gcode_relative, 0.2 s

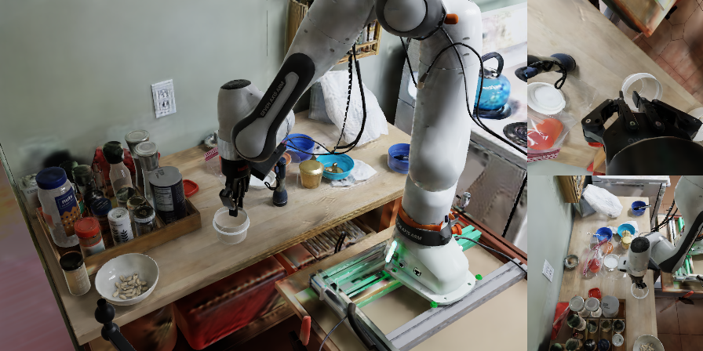R 328 321 67, -5 7 -100, -57 82 9, 27. Camera -549 781 915, 68 -42 -60, -53 -85 0

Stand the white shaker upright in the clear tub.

G91 G1 X10.3 Y35.4 Z32.5 A-0.4 B-0.1 C1.9 S37.1
